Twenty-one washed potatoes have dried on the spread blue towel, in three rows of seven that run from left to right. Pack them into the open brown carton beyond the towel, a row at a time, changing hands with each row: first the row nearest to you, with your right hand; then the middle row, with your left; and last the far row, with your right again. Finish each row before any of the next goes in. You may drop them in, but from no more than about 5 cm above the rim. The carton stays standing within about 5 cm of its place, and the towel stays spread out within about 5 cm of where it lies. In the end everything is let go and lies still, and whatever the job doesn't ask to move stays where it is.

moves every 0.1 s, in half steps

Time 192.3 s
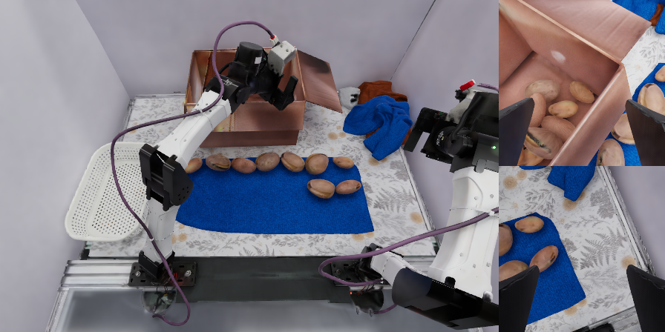C559 R610636347528568568593500462084 L525641405571542557560506420092

L527486409504528521500
L528496410504530521500
L524494414505528519500
L525498415505530519500
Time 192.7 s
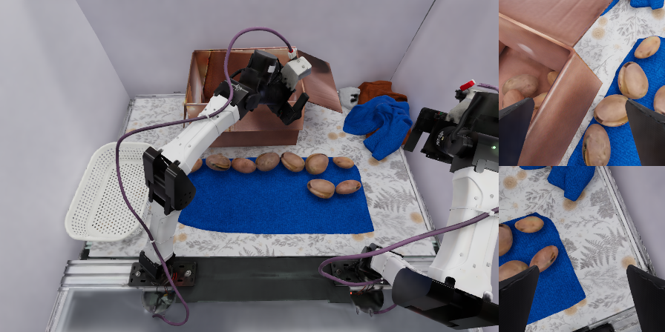C559 R610636347528568568593500462084 L531646393573551545548509413092

L527504416505530519500
L522504425504528516500
L526516427504530516500
L525526429503530518500
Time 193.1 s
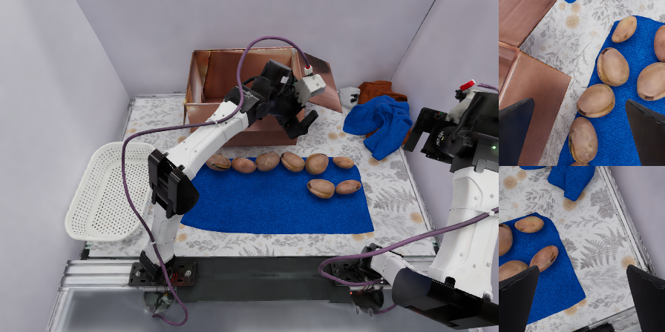C559 R610636347528568568593500462084 L536650384574557536537511408092

L523530435503528518500
L527538437502530517500
L529550438501530519500
L526558446498528520500
